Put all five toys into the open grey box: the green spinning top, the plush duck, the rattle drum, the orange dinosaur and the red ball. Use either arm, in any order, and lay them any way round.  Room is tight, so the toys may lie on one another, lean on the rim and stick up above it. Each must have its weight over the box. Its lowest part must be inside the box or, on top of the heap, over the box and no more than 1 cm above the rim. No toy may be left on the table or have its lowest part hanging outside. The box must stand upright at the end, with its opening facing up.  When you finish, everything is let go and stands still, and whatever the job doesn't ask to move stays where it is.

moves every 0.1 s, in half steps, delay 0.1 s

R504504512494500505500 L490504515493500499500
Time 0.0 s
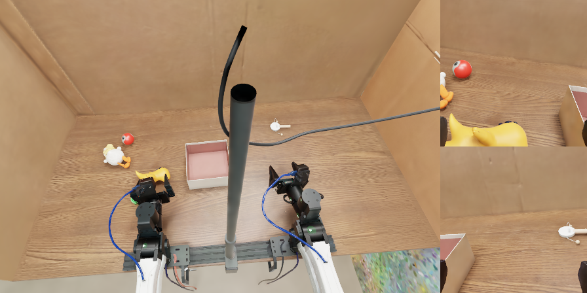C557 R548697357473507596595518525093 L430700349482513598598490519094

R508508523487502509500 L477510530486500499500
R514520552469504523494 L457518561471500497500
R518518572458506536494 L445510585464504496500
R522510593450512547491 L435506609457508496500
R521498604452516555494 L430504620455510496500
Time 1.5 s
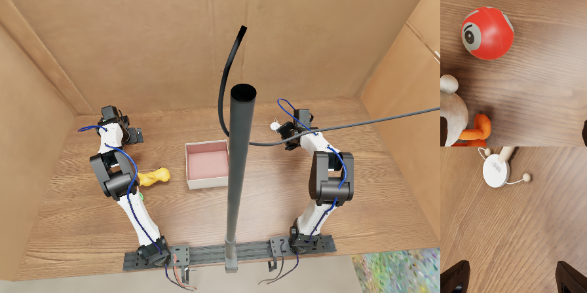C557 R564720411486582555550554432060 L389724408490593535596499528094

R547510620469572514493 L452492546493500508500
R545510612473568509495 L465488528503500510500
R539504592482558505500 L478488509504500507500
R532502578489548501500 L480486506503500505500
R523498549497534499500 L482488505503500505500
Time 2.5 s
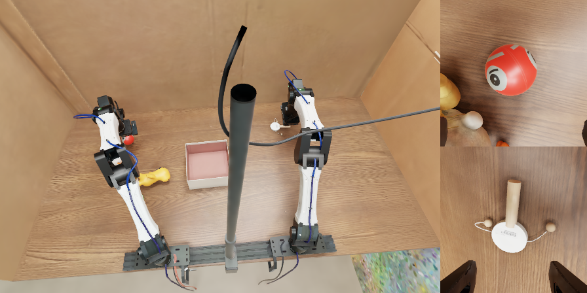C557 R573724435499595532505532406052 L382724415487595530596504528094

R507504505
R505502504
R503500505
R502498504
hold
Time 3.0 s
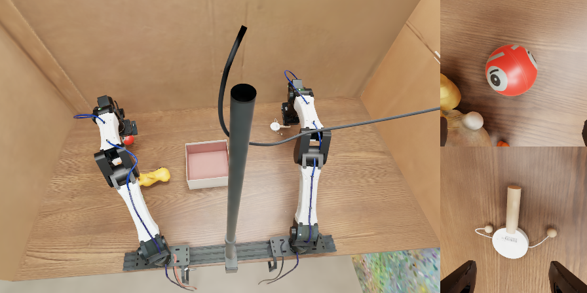C557 R574725436501595532504532405052 L381724415487595530596504527094

hold
hold
R503518510503502501500
R507538521
R511572533504506503500
R516600539504510503500
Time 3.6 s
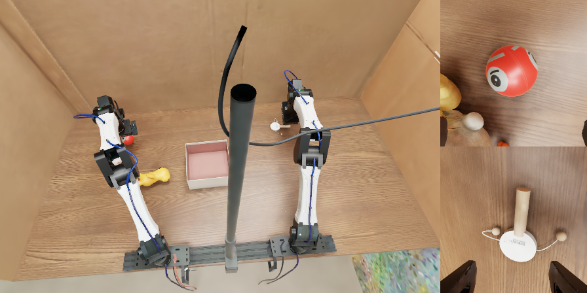C557 R574727439501594535503535406052 L381724415487594530596504527094

R515594528504508503500
R513580511499506503500
R510566497
R506566495495502503500
R505554488494502501500
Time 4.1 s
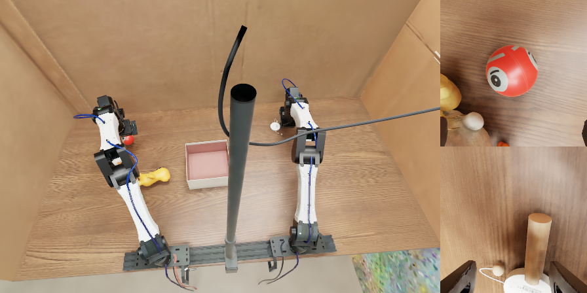C557 R575740445502592539500539408052 L381724415487594530596505527094

R506542486492502502500
R504526486494502501500
R505522488
R505522488
R505522488
R505522488
R505522488
R504526482496500500482
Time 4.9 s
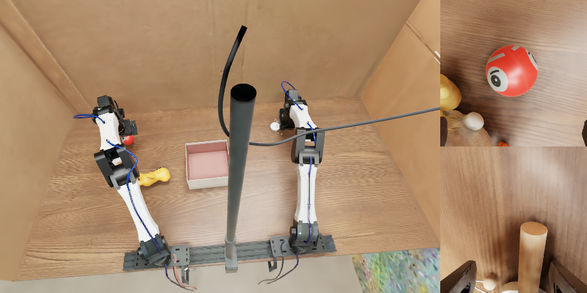C557 R576744445502592539499539408052 L381724415487594530596505527094

R505530475494500501482
R503530471494500501479
R503530471492500502486
R503528476492500502473
R501524481492500502479
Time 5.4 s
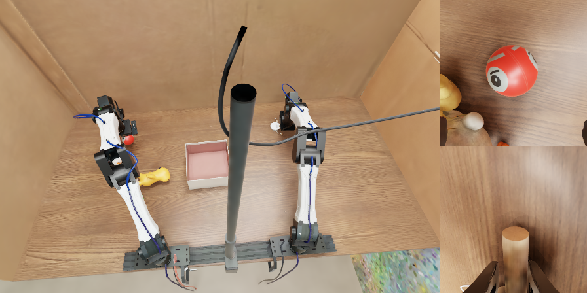C557 R576746444502592540499540408018 L381724415487594530596505527094

R502522483494500501485
R501522484494500501485
R500522482492500502485
R501522481492500502490
R501522484492500502490
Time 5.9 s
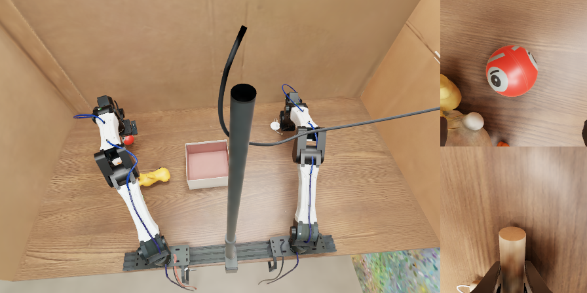C557 R576746444502592540499540408015 L381724415487594530596505527094

R500522482492500502490
R502522483492500502490
R502522483492500502490
R501522484492500502490
R500522482492500502490
R502522483492500502490
R501496481492500502490
R500470482492500502490
R471434470492488497490
R442400463495476494490
R401386450500458491490
R365374449505444488490
R344368444510434488490
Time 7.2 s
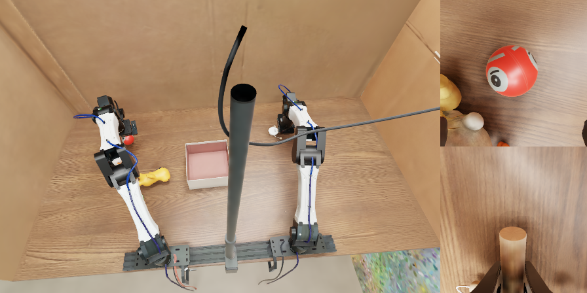C557 R569743433500596528508528404015 L381724415487594530596505527094

R345372441510432488490
R355382434508434489490
R358388432509436491490
R359392430510436493490
R356390429510434493490
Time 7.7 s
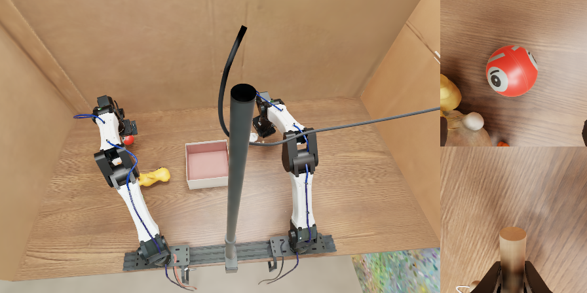C557 R537729419495597524548523415015 L381724415487594530596505527094

R356390429512434493490
R357390430513434495490
R355384434517434498490
R353376440520434503490
R349370437522434507490
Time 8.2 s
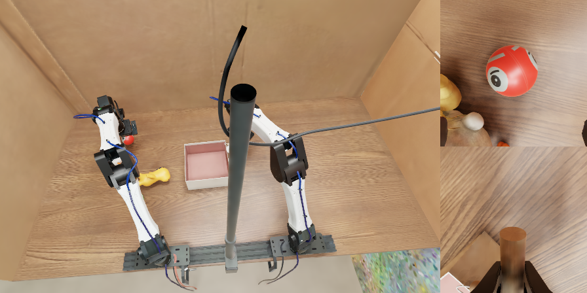C557 R508721401493598516580515442015 L381724415487594530596505527094

R347372433520434508490
R358422437518438509490
R366478442515442508490
R417562458508460503490
R457618473503476501490
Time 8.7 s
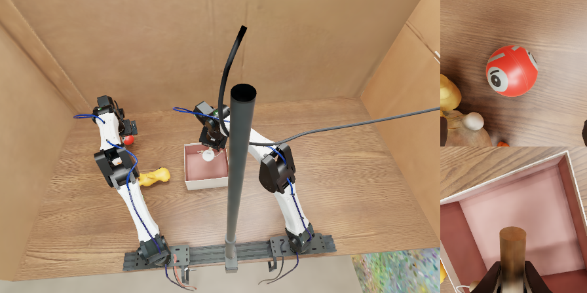C557 R479710387483596520595522478015 L381724415487594530596505527094

R494636476498488496490
R503618480499492498490
R501590484500494500490
R499574489500494500490
R496558493
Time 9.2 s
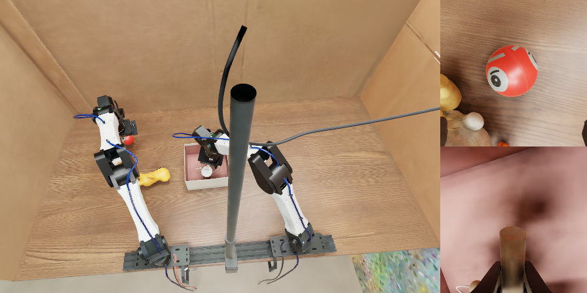C557 R478738384483597519597520484015 L381724415487594530596505527094

R493550495501494502490
R490518498501494502518
R489504497499494498518
R490502494497494499514
R488488499
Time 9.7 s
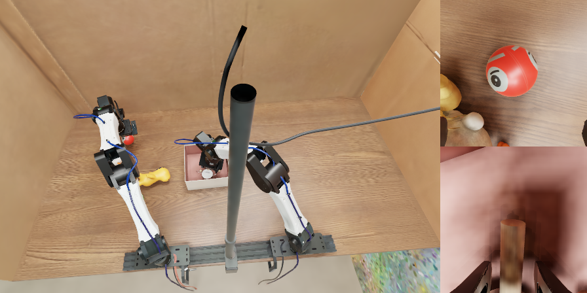C557 R478746384483597519597521484031 L381724415487594530596505527094

R487488500
R487488500
R486488499
R486488499
R487488500
R488488504
R488488504
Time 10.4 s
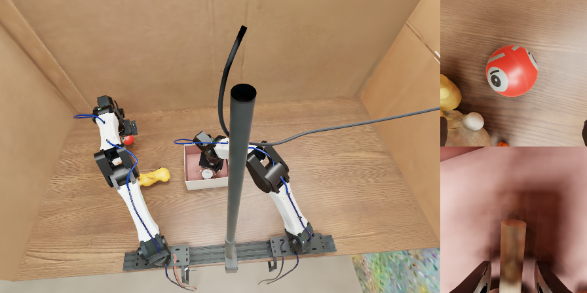C557 R477746384483597519597520485031 L381724415487594530596505528094

R490488503
R494492501
R496494500
R496494500
R497494499
R497494499
R497494499
R497494499
R497494499
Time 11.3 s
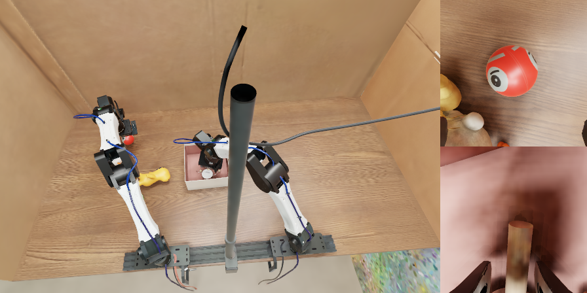C557 R477745385482597519597521486031 L381724415487594530596505528094

R498494501
R498494501
R498494501
R498494501
R498496501
R498496501
R498496501
R500472500 L487506523504498503500
R498448501 L474510545508494503500
R499402503503502501500 L475552543507494501500
R497360506505504504500 L482592525503494501500
R519342490505504506500 L492604506
R545348474505506504500 L502606490491498496500
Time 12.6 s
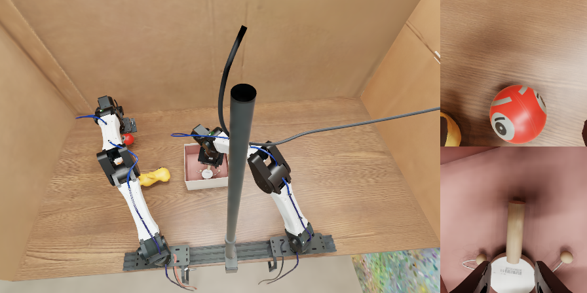C557 R478732382486598515598516485031 L377730424484591538595505530094

R587394445497506499500 L502590487491498496500
R607436432494508497500 L500576491494498497500
R633474414485508490500 L500550491495498498500
R642492409481508485500 L503534489494498497500
R640496410481506485500 L503522489495498498500
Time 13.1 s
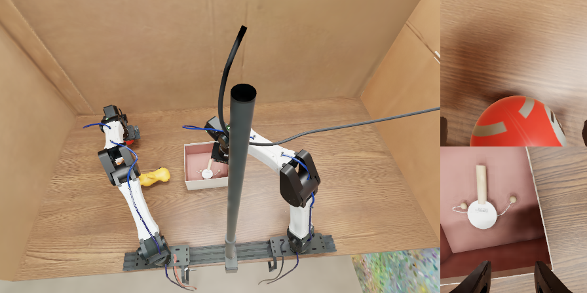C557 R493711371486598514597516483031 L376743425484592536595505530094

R638492409484504486500 L503518492
R629492414485502488500 L504518491
R618494420485500490500 L503518489
R595502436488500490500 L503518492
R576508447488500490500 L502510495
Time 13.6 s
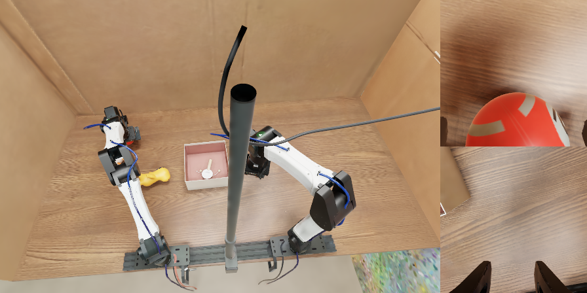C557 R522706351495600504597505477031 L377745424485592535595504530094

R546514467492498493500 L499504498
R528518481493498495500
R519520488493498495500
R518520491493500495500
R515520490493500495500
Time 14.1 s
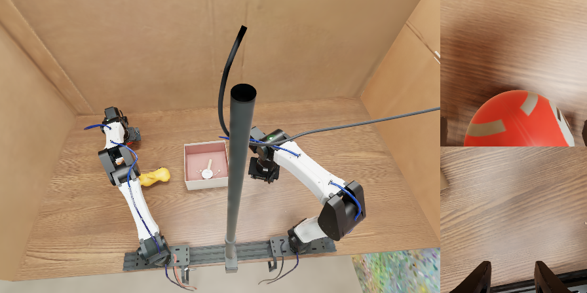C557 R528705347497600502597504478031 L377745423484593534595505531094

R515520490493502495500
R511514492495502496500
R507508496
R504504498
hold
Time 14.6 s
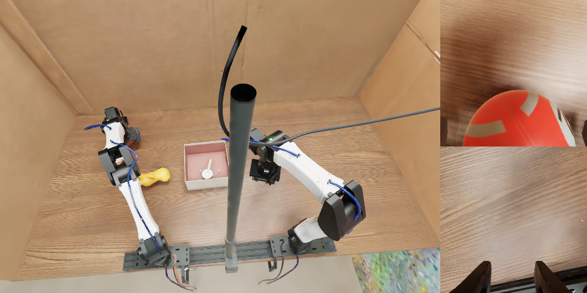C557 R530707346499600500597501477031 L377746423484593534595505531094

hold
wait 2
L500498500500500500460
L501498502500500500460
L501498502500500500460
L501498502500500500460
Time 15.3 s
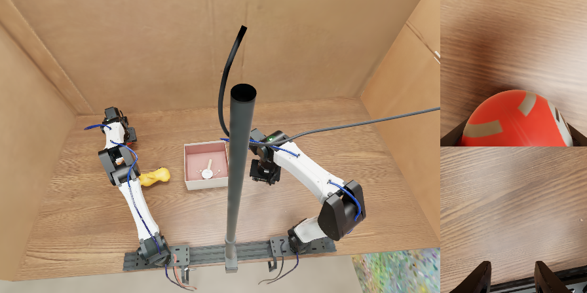C557 R530707346499600499597501477031 L377746423484593534595505531055

L501498502500500500460
L501496502500500500460
L501496502500500500460
L499468503
L499440503
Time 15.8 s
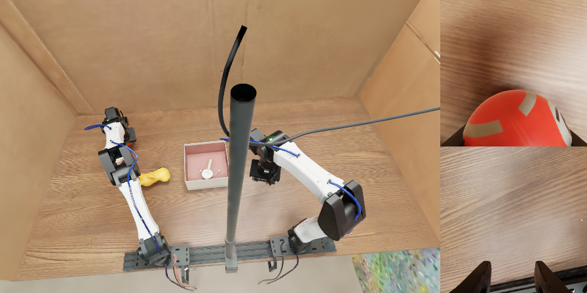C557 R530707346499600499597501477031 L377746423485593533595504531049

L533412489500502500490
L568398475500504500490
L613400452496506500490
L645386449498508501490
L657392442498508501490
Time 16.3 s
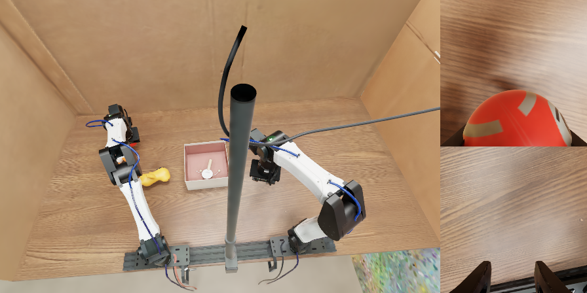C557 R530707346499600499597501477031 L388738415488596524596504529049

L654410432495506498490
L648426424492504497490
L645432424490502498490
L647432423492502497490
L648430424494502497490
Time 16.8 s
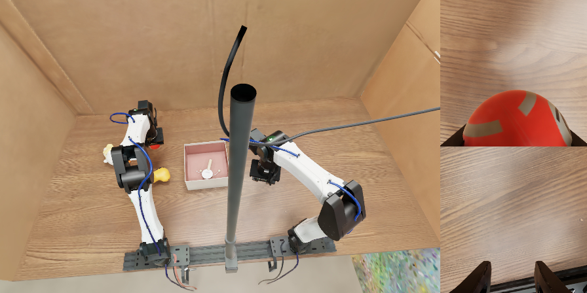C557 R530707346499600499597501477031 L422726401492599514598505520049

L647430423495502496490
L645434424495500496490
L646436421495500494490
L646440421495500494490
L647440423494498492490
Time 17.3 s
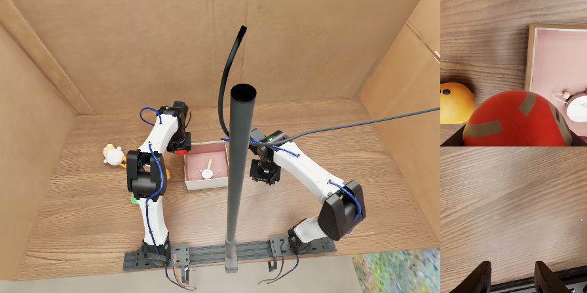C557 R530707346499600499597501477031 L451718387494600504599505513049

L651436427496498488490
L637482443500496487490
L621536450499496485490
L568590457497494490490
L525622462493494495490
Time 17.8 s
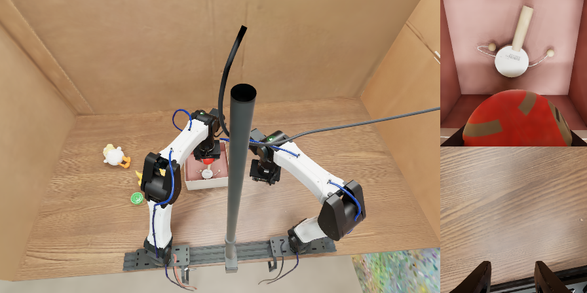C557 R530707346499600499597501477031 L480715374496600499600504508049

L501614468494494497490
L495598473493496499490
L495580478493498499490
L497572481493500499490
L499538485495500498528
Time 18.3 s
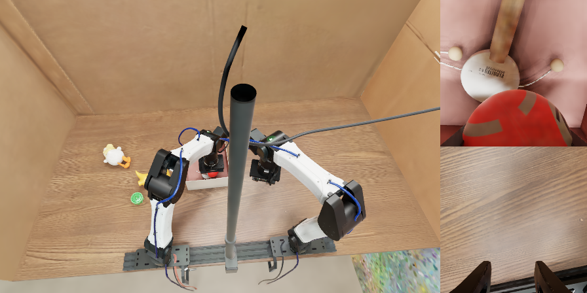C557 R530707346499600499597501477031 L484739370498600498599502511049

L501510488495500498528
L503496492498500496522
L503494494
L503496494
L503494494
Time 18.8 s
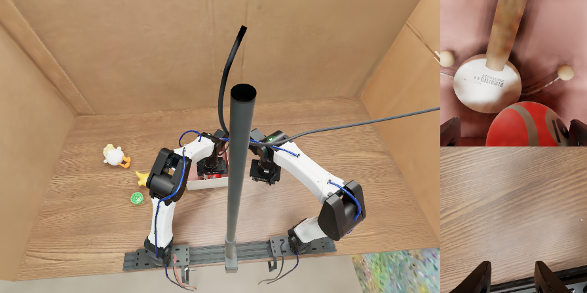C557 R530707346499600499597501477031 L483742370498600497599502511075

L503496492
L503496494
L503496494
L502496495
L500496496
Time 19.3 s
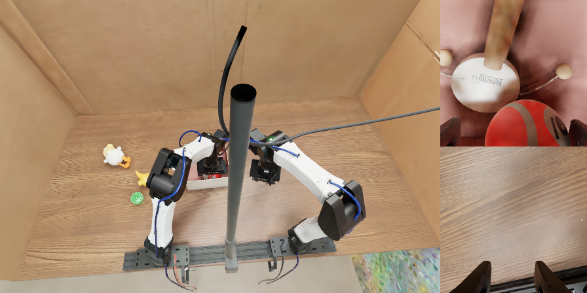C557 R530707346499600499597501477031 L484742370499600497599502511075

L500496496
L498496496
L499494498
L500492500
L501492502
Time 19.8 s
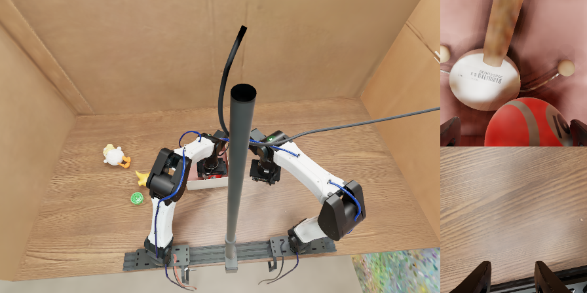C557 R530707346499600499597501477031 L484742369499600496599502511075

L501492502
L501496502
hold
hold
hold
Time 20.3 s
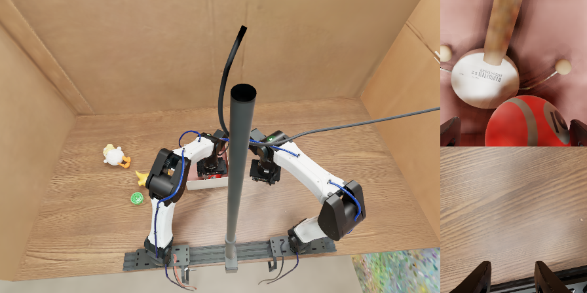C557 R530707346499600499597501477031 L484741369499600497599501511075

L498478501
L500454500
L504406507
L511368521509500495500
L497346524512500493500
L481344519512500493500
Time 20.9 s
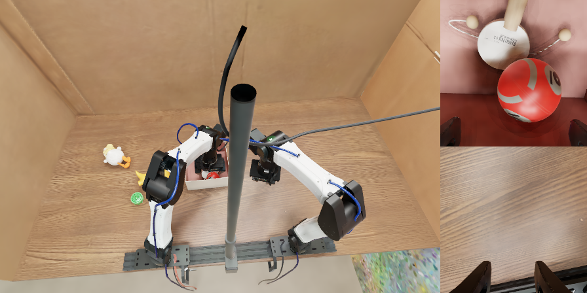C557 R530707346499600499597501477031 L482727366497600492599504511075

L433394501511500494500
L394444492511502494500
L363494472504504498505
L356526463498508501505
L358540462498512501505
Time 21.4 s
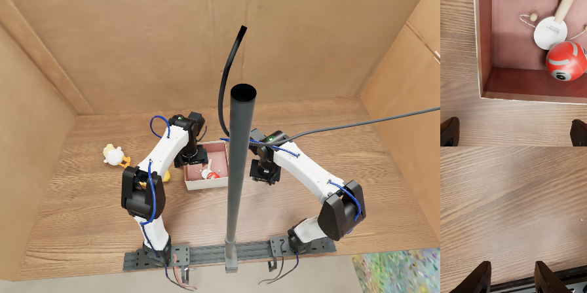C557 R530707346499600499597501477031 L463710363500600497599501517078

L358540462500514500500
L358536462500516500500
L358534462500518500500
L360536461500520500500
L360538461500520500500
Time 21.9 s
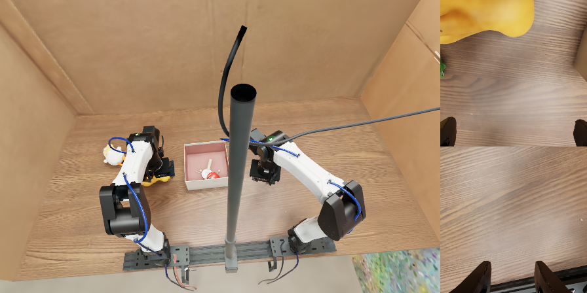C557 R530707346499600499597501477031 L431718353501600496598500520082

L370534464500522500505
L381532468500522500505
L407528474498522501500
L427530477497520499500
L459528487495518498500
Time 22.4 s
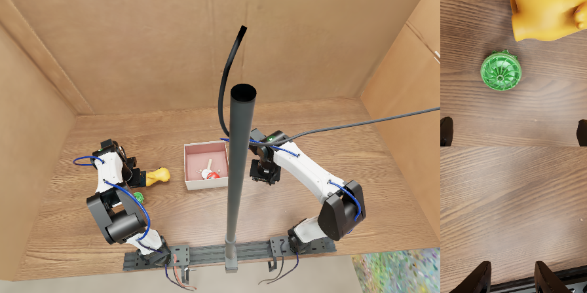C557 R530707346499600499597501477031 L406722346500600499598500518086

L481526494494514497500
L494522501494510497500
L494520501494506497500
L494520501495506498500
L494518501495504498500
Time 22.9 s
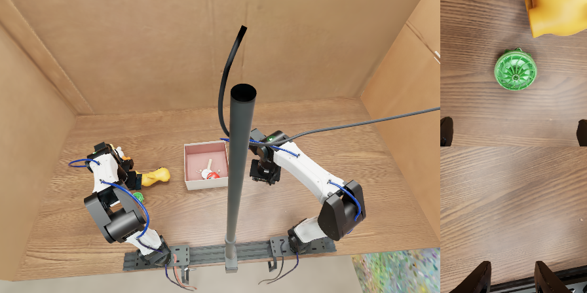C557 R530707346499600499597501477031 L403723345500600499599500513086

L496512500
L496508500
L496502502
hold
hold
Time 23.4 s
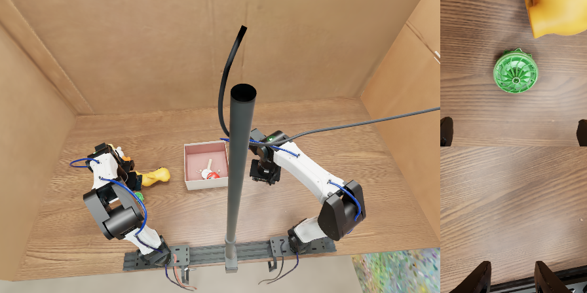C557 R530707346499600499597501477031 L403725345501600496599499511086

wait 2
L501518502
L501540502
L507570492
L514590484495500496500
L513584482493500495500
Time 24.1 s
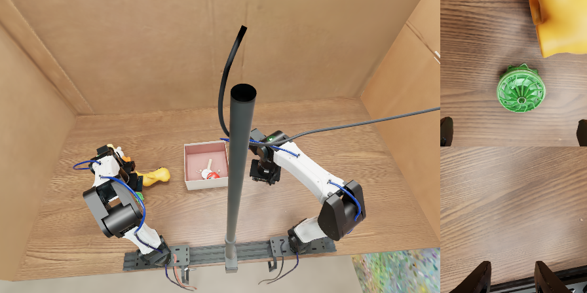C557 R530707346499600499597501477032 L401732347499600500599501511086

L512570485493500495500
L508556489495500496500
L505548493
L506532490
L508518489
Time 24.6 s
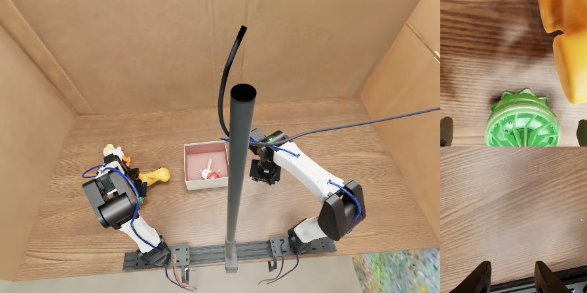C557 R530707346499600499597501477032 L402745347501600498599500511086

L508508489
L506506490
L506506490
L506506490
L505504493
L503502496
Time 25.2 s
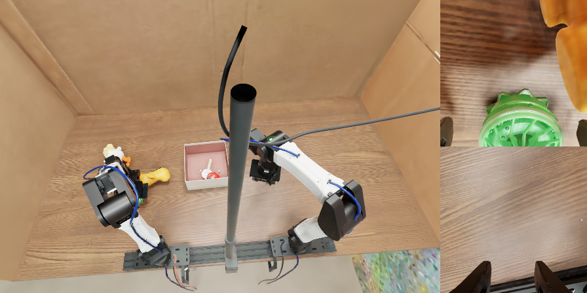C557 R530707346499600499597501477032 L402747346501600497599499511086

hold
hold
hold
L500500500500500500460
L500500500500500500460
L500500500500500500460
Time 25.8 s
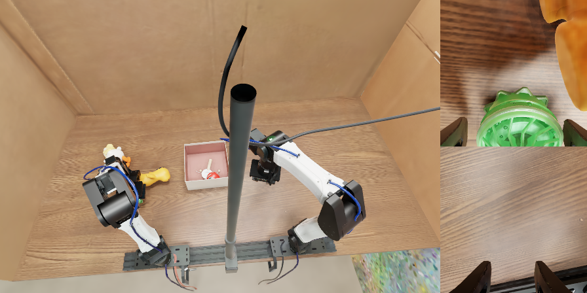C557 R530707346499600499597501477032 L402747345501600497599499511059

L500500500500500500460
L500500500500500500460
L500500500500500500460
L500472500
L500446500
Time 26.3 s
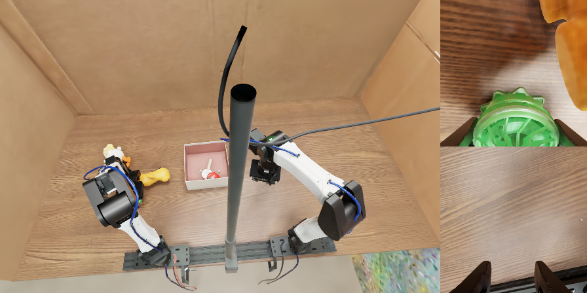C557 R530707346499600499597501477032 L402747345502600497599499511051

L525412518502520504490
L541382553513542507490
L572386573518564509490
L593408578517578507490
L607424570513584502490
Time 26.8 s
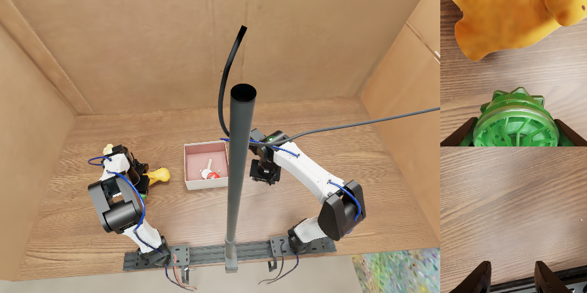C557 R530707346499600499597501477032 L413733347502600492599497488051

L609428569510586502490
L610426571512588501490
L611430570512588501490
L614438567508588498490
L617442563504588500490
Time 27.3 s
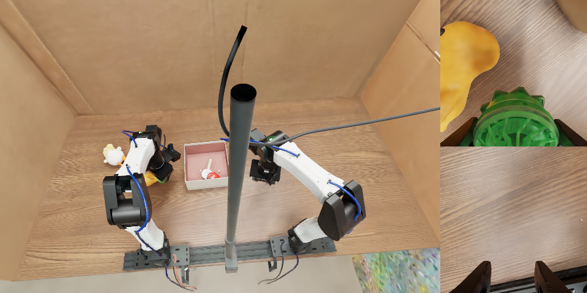C557 R530707346499600499597501477032 L435722358499600495580498439051

L619446564506590499490
L621448563505590497490
L606498555505582497490
L596548549505574497490
L560596525502550499490
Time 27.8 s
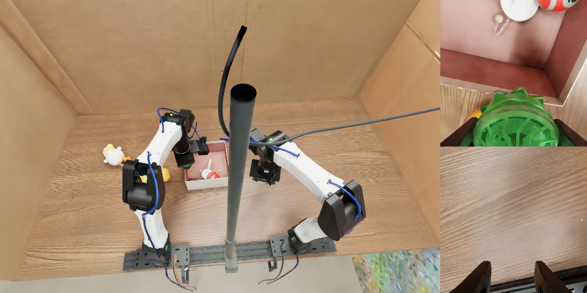C557 R530707346499600499597501477032 L461716370498600498529498404051

L531618504498530501490
L507610483494514501490
L502596483494508501490
L503574489496506502490
L505564493
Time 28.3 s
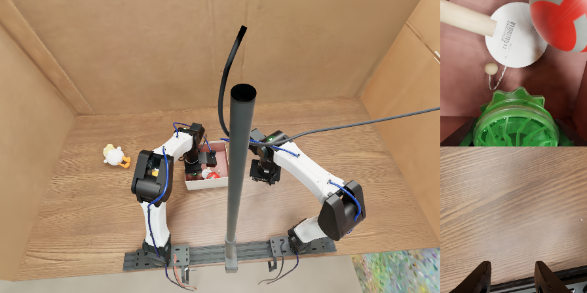C557 R530707346499600499597501477032 L466738371498600499513499401051

L505532497498502501519
L507504501498502501519
L509492504500502500516
L508490507
L509490509
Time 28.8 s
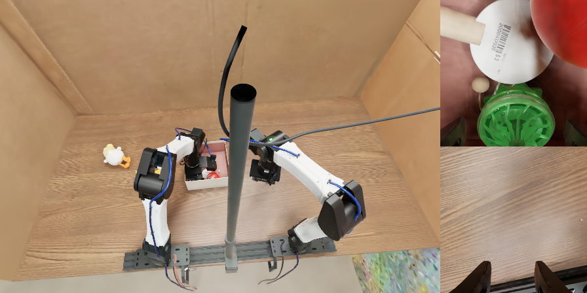C557 R530707346499600499597501477032 L465744371498600498512498401068

L509490509
L510490511
L510490511
L509492509
L507498505
L504500500
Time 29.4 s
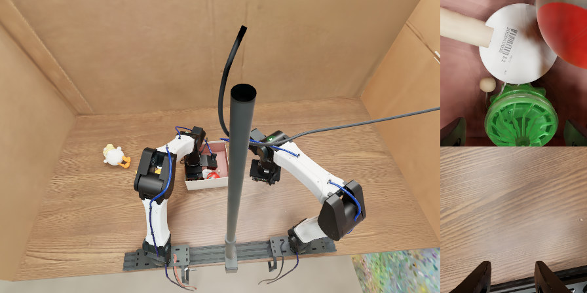C557 R530707346499600499597501477032 L466743372498600499512499401068

hold
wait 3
L501474502
L500446500500498500500
L497398506504494498500
L494358510508492498500
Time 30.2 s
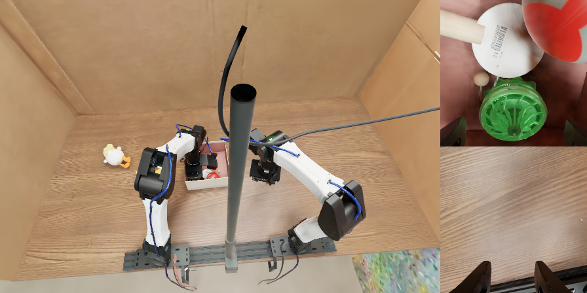C557 R530707346499600499597501477032 L466739370496600494511494401068

L453350513514484497505
L408360514520478494505
L359408502514474497508
L336446494512478496506
L341470486508484498508
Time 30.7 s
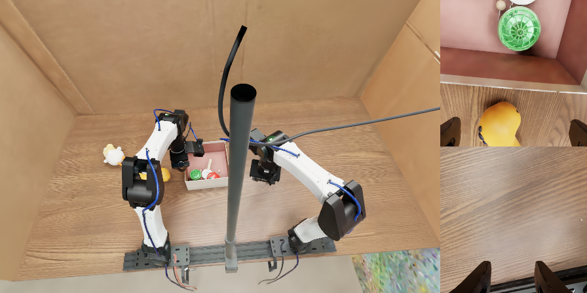C557 R530707346499600499597501477032 L450717371497600496524497403077

L351480474504488498505
L384486473502494499505
L408488476502496499500
L450488481
L477486487
